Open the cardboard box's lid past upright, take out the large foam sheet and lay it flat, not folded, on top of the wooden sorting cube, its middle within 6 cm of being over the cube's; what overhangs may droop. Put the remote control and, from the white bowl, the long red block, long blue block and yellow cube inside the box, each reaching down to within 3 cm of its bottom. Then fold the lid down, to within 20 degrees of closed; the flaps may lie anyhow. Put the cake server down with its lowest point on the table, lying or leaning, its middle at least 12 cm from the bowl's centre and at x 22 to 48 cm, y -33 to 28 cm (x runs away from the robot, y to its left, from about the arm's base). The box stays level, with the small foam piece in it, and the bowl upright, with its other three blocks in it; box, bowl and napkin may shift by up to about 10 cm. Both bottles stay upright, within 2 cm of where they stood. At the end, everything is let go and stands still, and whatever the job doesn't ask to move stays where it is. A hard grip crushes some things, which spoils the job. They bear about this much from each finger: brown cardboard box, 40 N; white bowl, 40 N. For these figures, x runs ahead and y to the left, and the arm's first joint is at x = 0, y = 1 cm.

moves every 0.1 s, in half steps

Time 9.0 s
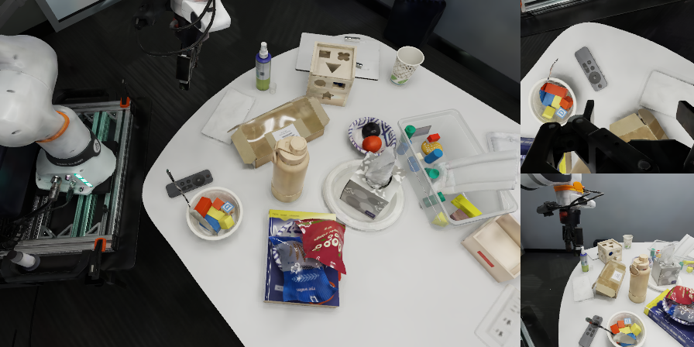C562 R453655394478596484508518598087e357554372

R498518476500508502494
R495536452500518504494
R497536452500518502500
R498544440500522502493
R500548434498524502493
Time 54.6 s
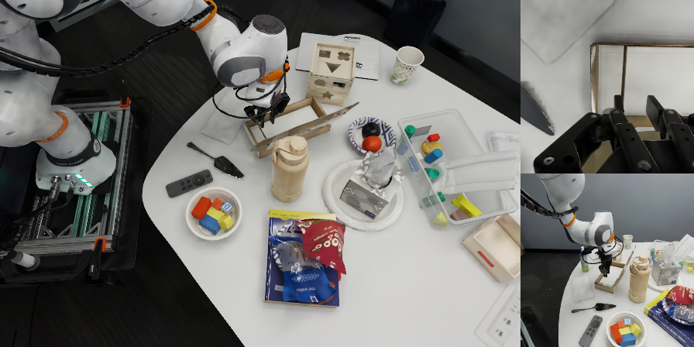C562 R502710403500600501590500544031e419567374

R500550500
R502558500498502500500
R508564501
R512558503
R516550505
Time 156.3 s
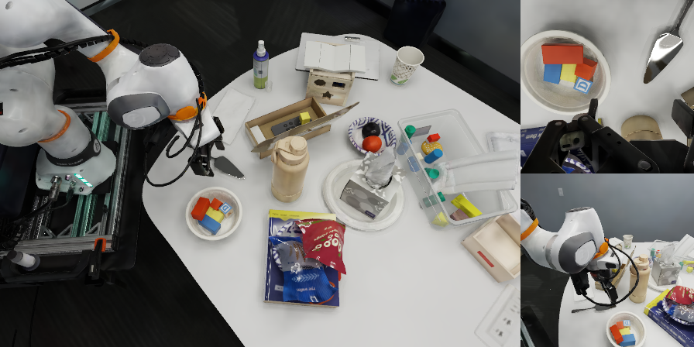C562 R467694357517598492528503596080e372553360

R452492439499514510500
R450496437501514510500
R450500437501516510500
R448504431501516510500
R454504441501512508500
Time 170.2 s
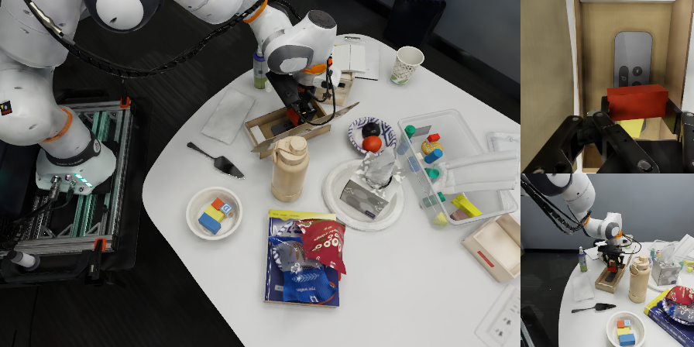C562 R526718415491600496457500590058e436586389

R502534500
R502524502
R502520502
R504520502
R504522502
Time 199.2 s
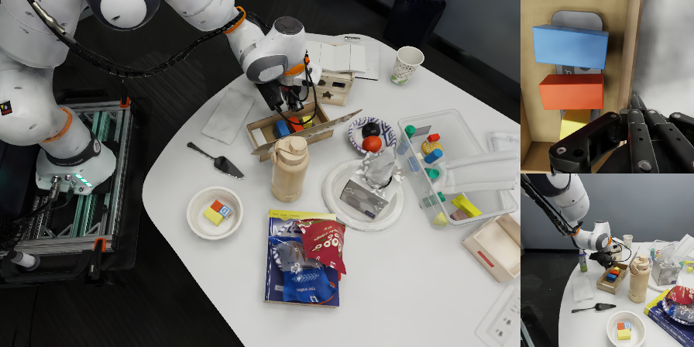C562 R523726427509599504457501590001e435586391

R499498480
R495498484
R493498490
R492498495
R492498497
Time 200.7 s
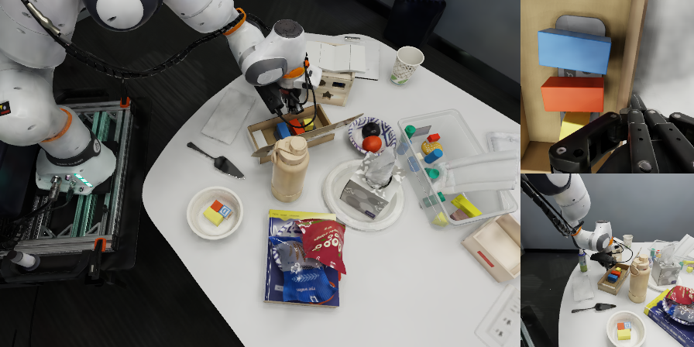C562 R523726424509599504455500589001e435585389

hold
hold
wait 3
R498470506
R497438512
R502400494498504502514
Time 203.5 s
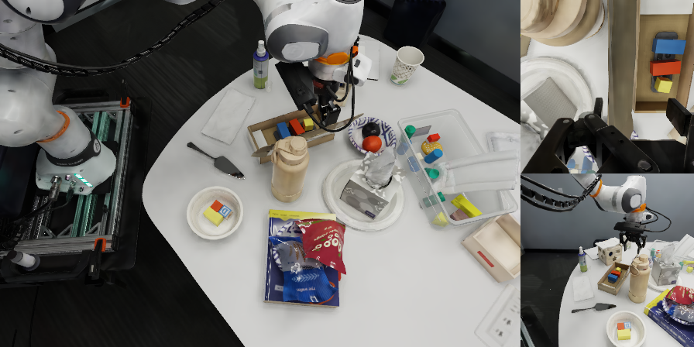C562 R535679385501600500465500594071e422569374

R519504483
R517504487
R516504493
R514504493
R514502495
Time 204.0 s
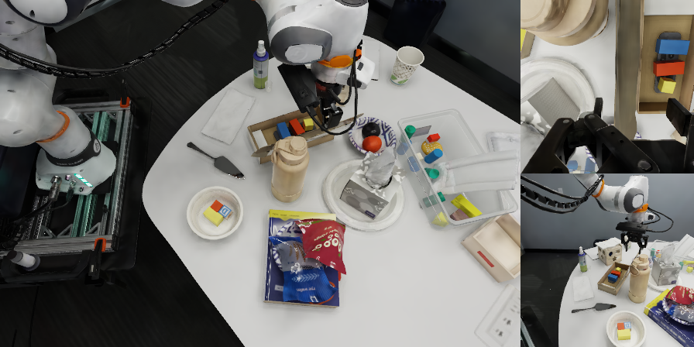C562 R536679383500600500465500594071e423570374

R512502497
R508500499
hold
hold
R496498500
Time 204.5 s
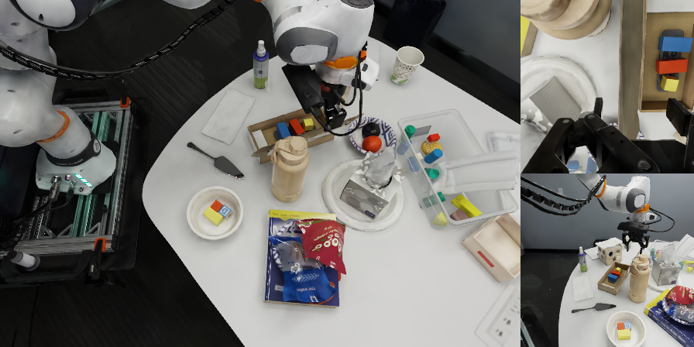C562 R537680383499600500466500594071e425572374

R496498500
R496498500
R496498500
R496498498
R496498498
R496498498
R496498498
R496498500
R492528501502498498500
R488558503502496498500
R478564529
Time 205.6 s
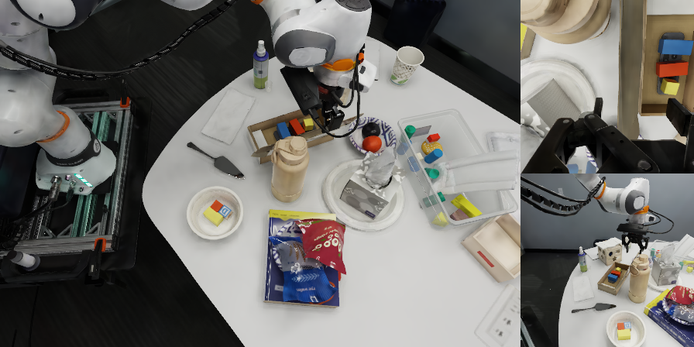C562 R536681383499600499465500594071e425572374

R473562556502494498500
R476546568502496496500
R477526582
R475512586
R470504590
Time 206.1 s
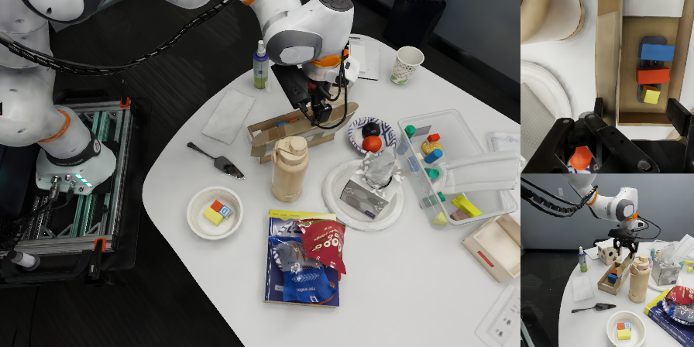C562 R531689396498600500462499593071e425572378

R474500570
R472512566
R472526564
R470540570
R476536558
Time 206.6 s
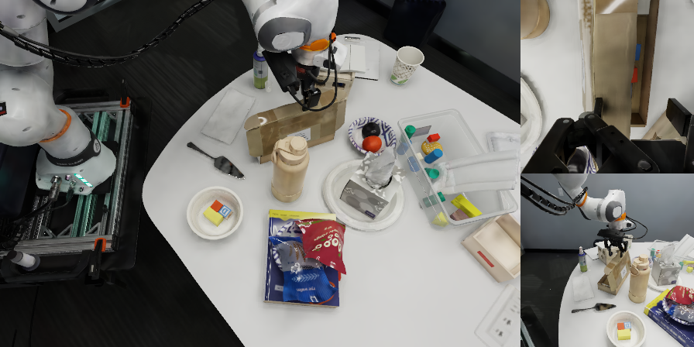C562 R525692410498600501463499593071e423571382

R477550556
R481562553
R483574555
R489568545
R492574537
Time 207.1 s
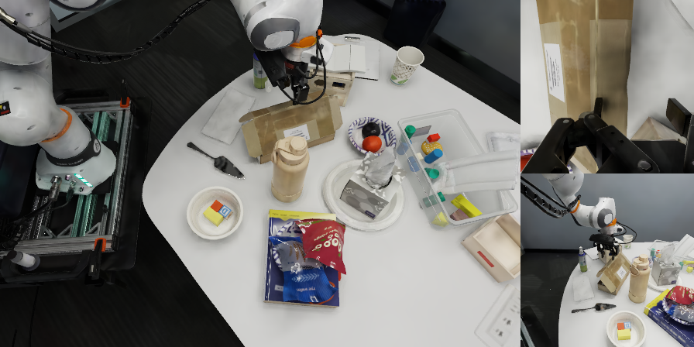C562 R520700421498600501463499593071e425573385

R498574526
R499570522
R501564520
R503554518
R505546514
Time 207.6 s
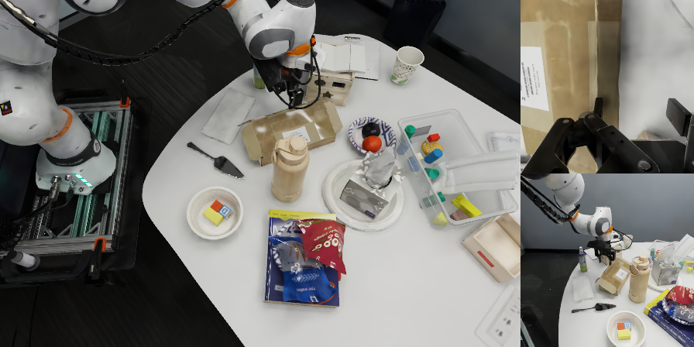C562 R518710425498600500463499593071e428577388

R507538510
R509534509
R508530507
R509530509
R509530509
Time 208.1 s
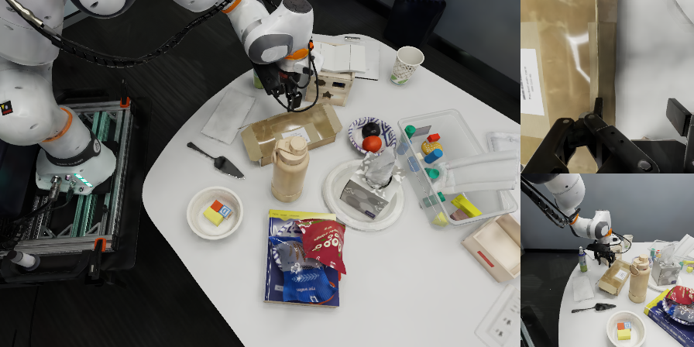C562 R518714426498600500463499593071e429579389

R509528509
R510522507
R510516507
R512512507
R512510507
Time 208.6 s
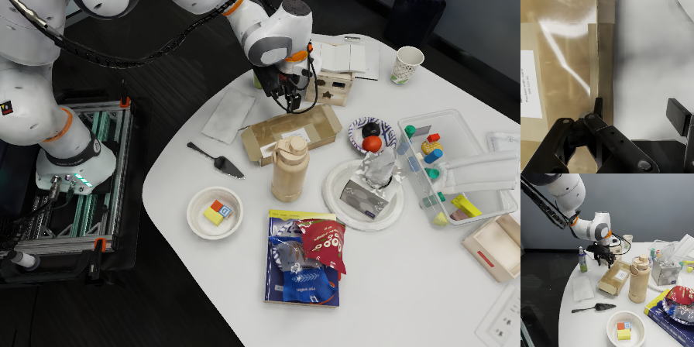C562 R517716426498600500463500593071e430580390

R512510507
R510510507
R506508506
R504504504
R504500502
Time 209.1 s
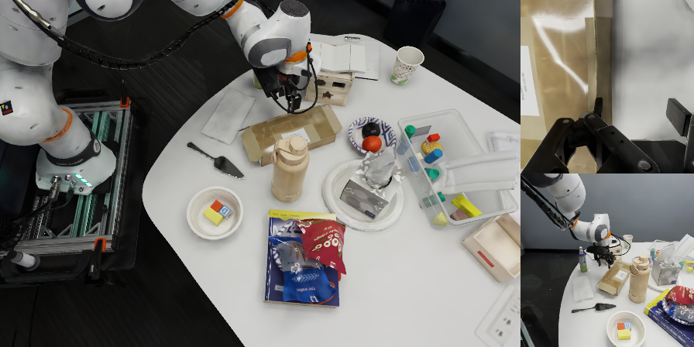C562 R518718427500600500463500593071e431581390

R504498500
hold
hold
hold
hold
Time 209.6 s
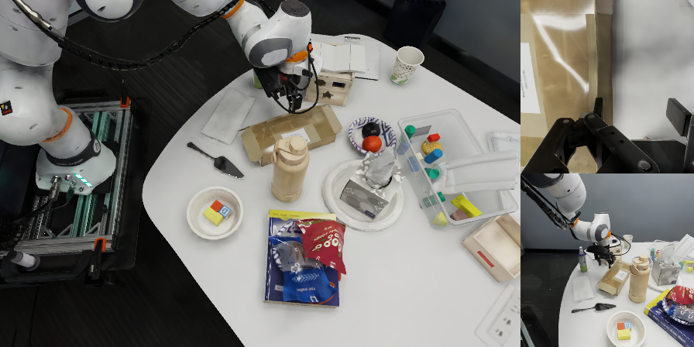C562 R519717427501600500464500593071e431581390

R498472498
R498444498
R492408505
R485378509
R474364526
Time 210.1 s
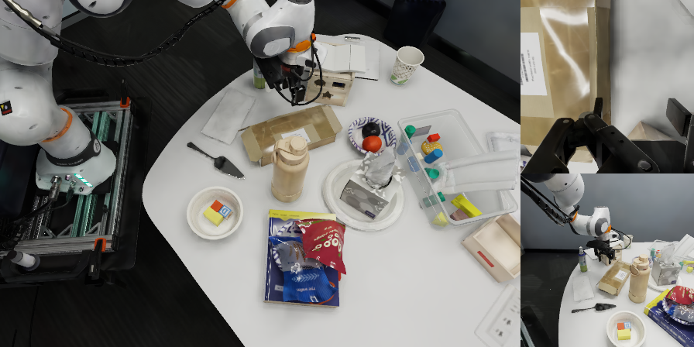C562 R521707429502600501463500593071e428577389

R462362540
R455372553
R452382559
R459420541
R469452520
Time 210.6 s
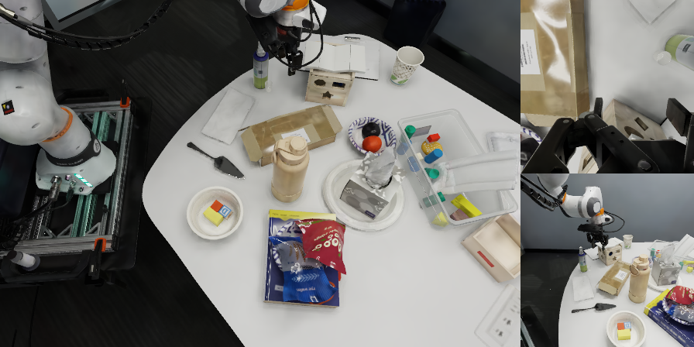C562 R516686439502600501463500593071e419570388

R478480501
R483494491
R485496491
R485496491
R488496493
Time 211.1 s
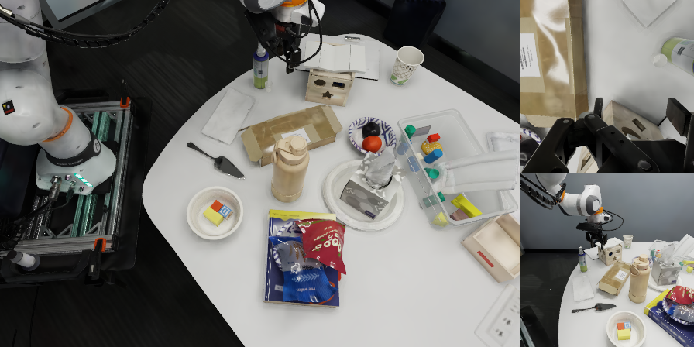C562 R515686439501600501463500593071e418569388

R490494497
R492494499
R492494501
R494496500
R496500500
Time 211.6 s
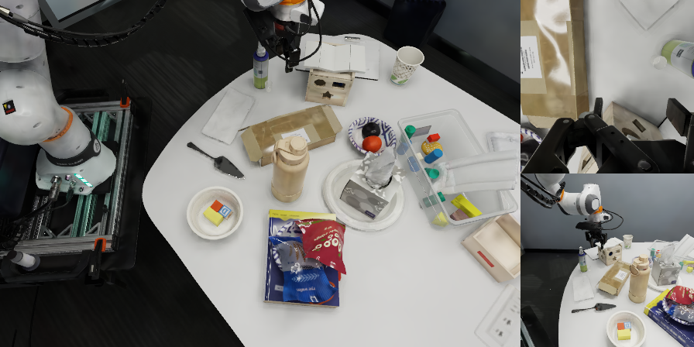C562 R514685439500600500463500593071e417569388

R496502498
hold
hold
hold
hold
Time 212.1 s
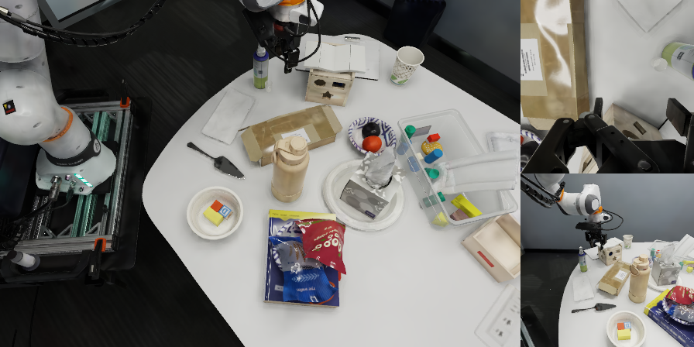C562 R514685438500600499463501593071e417568388

hold
hold
hold
hold
hold
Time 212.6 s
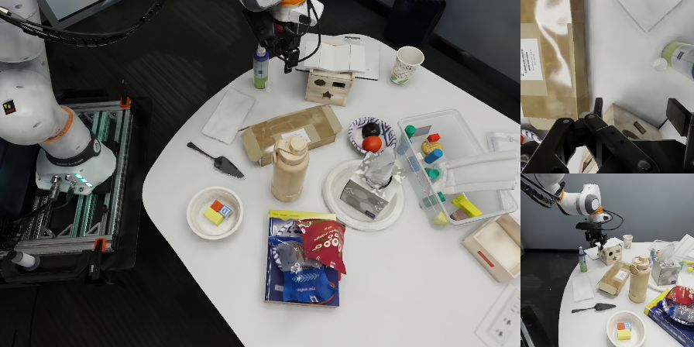C562 R514685438500600499463501593071e417568388

hold
hold
hold
hold
hold
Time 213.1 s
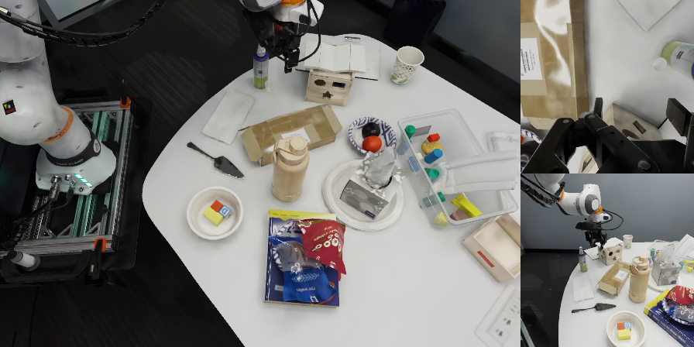C562 R514685438500600500464500593071e417568388

done
